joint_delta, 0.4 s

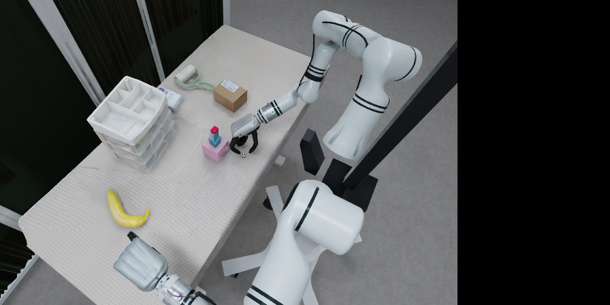R joints 45 -85 -3 -90 -84 42 5, 283 -59 29, -49 59 -65, 77 64 0, 31, tips -17 93 118, -34 120 141, -33 83 87, -45 85 69, -60 80 59. L joints 1 -67 -5 -92 94 86 5, 303 403 181, 50 -30 -81, 85 1 53, 37, tips -11 93 120, 6 124 147, 14 81 85, 30 86 76, 47 83 69. Camera 31 413 915, 29 -42 -86, -83 -56 0

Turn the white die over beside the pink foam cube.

R494456494562478508526498 L500500500500500500500506t500500499
